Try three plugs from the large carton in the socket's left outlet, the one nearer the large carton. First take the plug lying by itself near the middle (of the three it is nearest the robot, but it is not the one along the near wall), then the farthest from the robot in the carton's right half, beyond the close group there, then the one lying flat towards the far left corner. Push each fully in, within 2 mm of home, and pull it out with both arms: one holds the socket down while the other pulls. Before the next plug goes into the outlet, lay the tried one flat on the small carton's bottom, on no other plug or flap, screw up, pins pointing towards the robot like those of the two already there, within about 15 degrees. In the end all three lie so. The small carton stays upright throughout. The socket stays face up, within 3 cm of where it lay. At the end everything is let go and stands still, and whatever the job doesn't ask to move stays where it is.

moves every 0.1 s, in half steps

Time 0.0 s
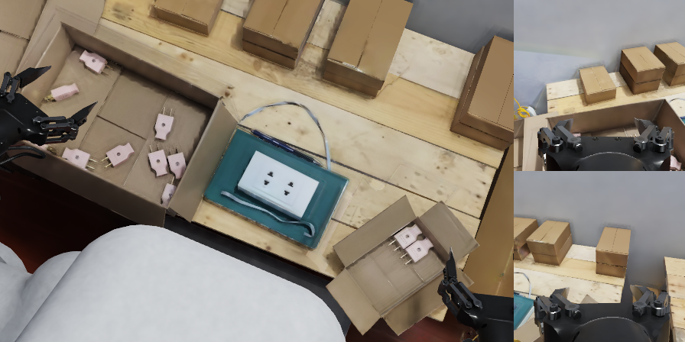C579 R580763270507557582599502489088e530710130 L433767332550559563579499439088e376718196

R494502506499498498460 L502508499497502502460
R487502510496494498460 L504516500496502505460
R469504525495488496466 L510534501490506511465
R455506538494482494485 L515552498484508516484e436486568
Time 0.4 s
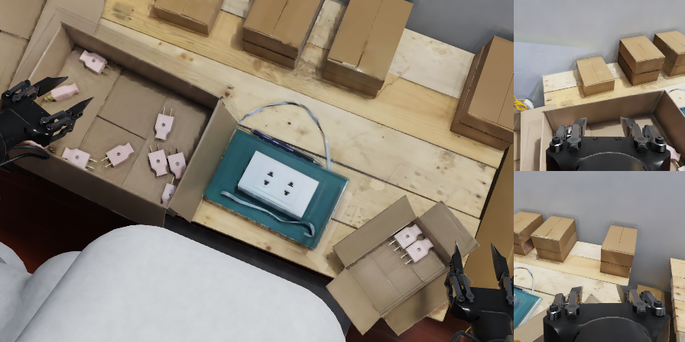C579 R576764274504559581600500495047e536711131 L434772331548565559578500437047e371716203

R433510556490474492495e611496518 L519566496476514523495e408474608
R423512566488468488500e644498536 L523582484468518528500
R405514575488460488500 L520578483465522532500
R402516578487458487500 L515582466461526537500e405328795
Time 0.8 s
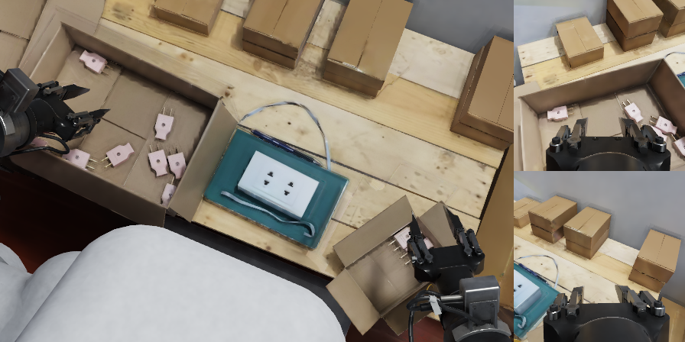C579 R560768287491566574598492519044e563712141 L438786329539584537571498429045e349698239

R401514577489456486500e672510622 L506570459462528538500
R404512573490454487500e695456654 L501556455461528537500
R407516562490450487500 L496538458463524531500e566380719
R414516555492448486500 L492528467468524528500
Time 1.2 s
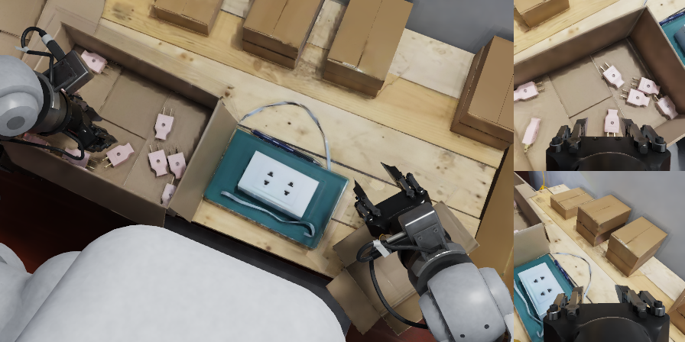C579 R539770301473572564585487551044e596709170 L440796319522597506558491419045e353672288

R411514550493446488500e585474664 L490522476475518524500
R407512548495442487500e565478670 L494518478479514519500
R402514546496436489500e538506663 L497514483486510511500e571454574
R397512549498432489500e514530661 L498508492491506508500e562456554
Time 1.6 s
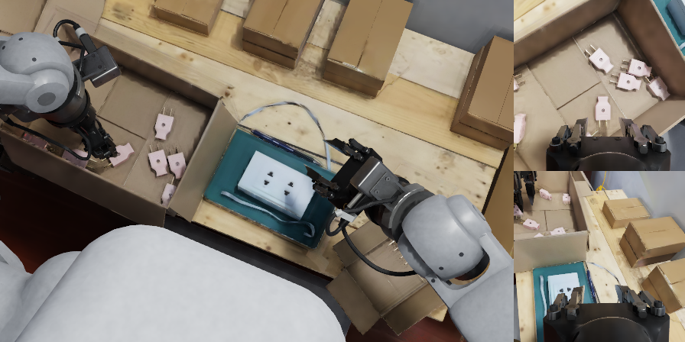C579 R522773307457576549563486577044e606708196 L440799315512599491553486416045e368660307

R415508548501444495500 L492504498496502505500
R427508538501452497500
R441508530502462499500 Le533470520
R453506527502470499500 Le543460526
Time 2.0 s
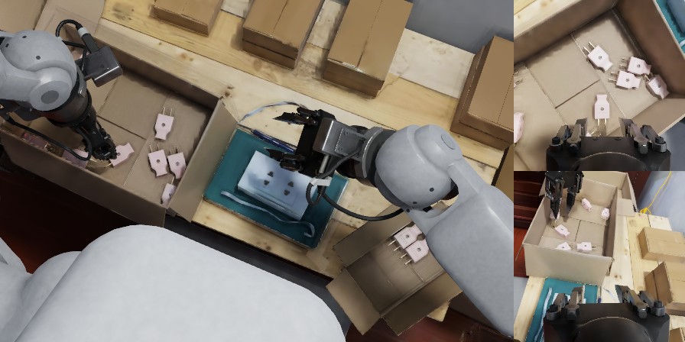C579 R503774315443577530528483595044e604713221 L439800315510599489552486416045e374655312

R472508516500480500500 L495498503
R482504513500488500500
R494504506 Le533474517
R497500502 Le534472519
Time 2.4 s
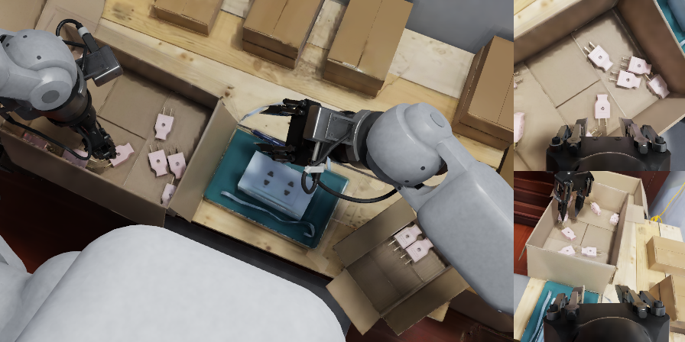C579 R500774317441577526520483596044e602714227 L439799315510599489552486416045e378652314

L497500502
hold
hold
hold
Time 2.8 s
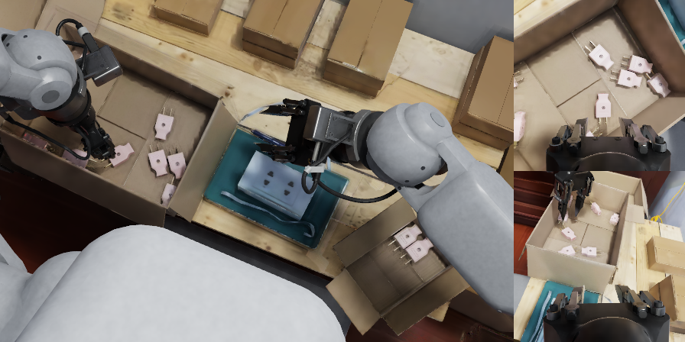C579 R500774317441577526520483596044e602714227 L439800315510599489552486416045e379651315

hold
hold
hold
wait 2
L499510498
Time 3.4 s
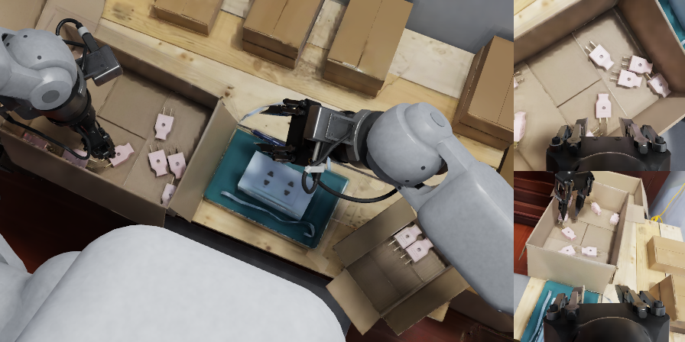C579 R500774317441577526520483596044e602714227 L439800315510599490552486416045e381651316

L500518496497500499500
L499540491494500497500e540510532
L501556490492498495500e547522540
L492558486493500500500
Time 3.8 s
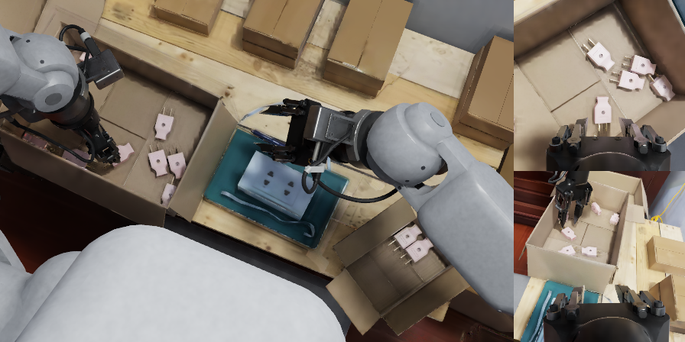C579 R500774317441577526520483596044e602714227 L439808314513598486552481417045e386653321

L496552486495500499500
L501534495
L500520496
L502508496498500501460
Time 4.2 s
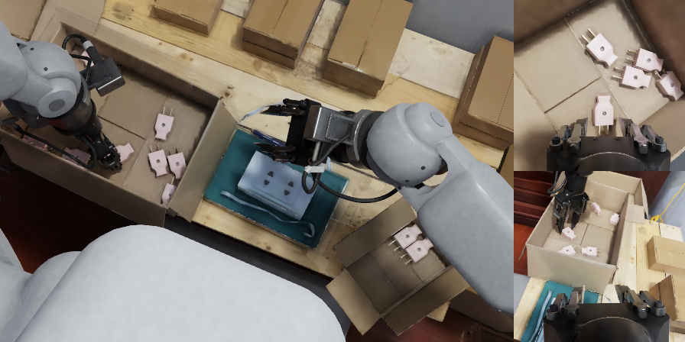C579 R500774317441577526520483596044e602714227 L439813313514598484552480417045e389658324

L501504497500500500460
L499502498500500500466
L499502498500500500473e509498504
L499502498500500500473e509498504
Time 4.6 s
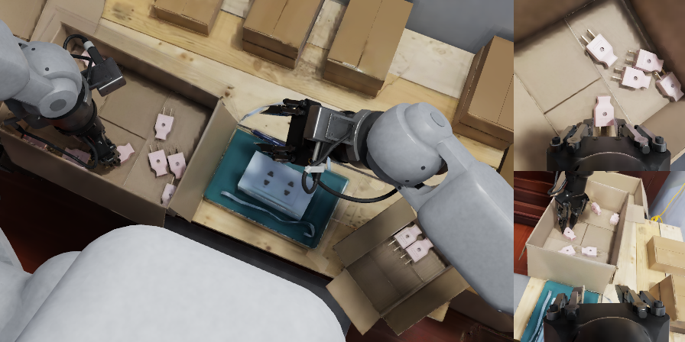C579 R500774317441577526520483596044e602714227 L440814313514598484552480417028e389658324

L499502498500500500473
hold
hold
L497492499
L496484500
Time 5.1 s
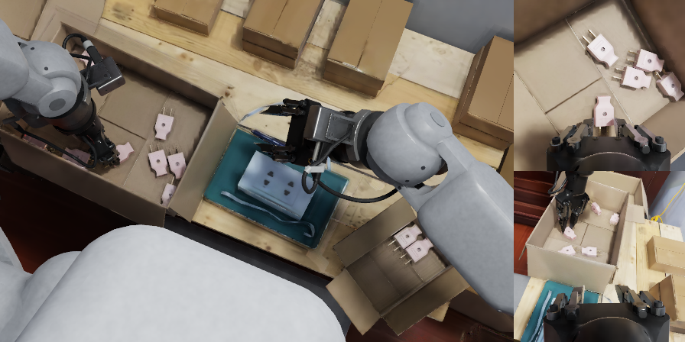C579 R500774317441577526520483596044e602714227 L439813313514598485552480417028e390658324

L499462503500502500490
L503444505500506500490
L526426513503516498490
L544416516507522496490
